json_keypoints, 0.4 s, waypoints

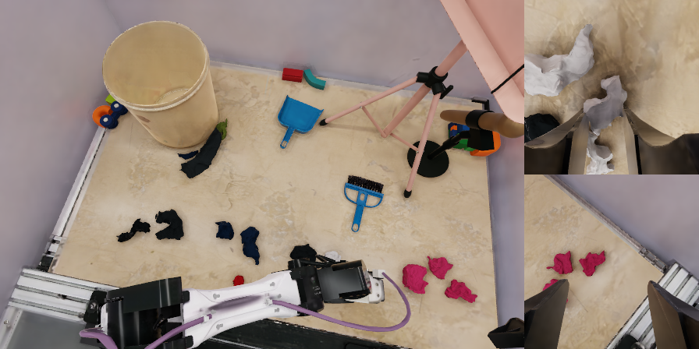R 117 -437 242, 58 -68 -46, -76 -65 0, 73. L 155 -132 20, 8 -44 -90, -98 -19 0, 30. Camera 147 10 755, 32 6 -94, 19 -98 0
{"right": {"points": [48.5, -356.1, 296.5, 152.9, -407.5, 241.8, 82.1, -467.4, 241.4]}, "left": {"points": [145.5, -79.9, 127.9, 130.9, -137.3, 20.6, 180.0, -127.6, 20.4]}}

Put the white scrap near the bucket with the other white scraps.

{"right": {"points": [49.0, -355.5, 296.8, 153.4, -407.5, 242.0, 81.7, -467.4, 242.0]}, "left": {"points": [141.0, -83.3, 130.9, 112.1, -147.6, 25.4, 192.7, -131.1, 25.3]}}
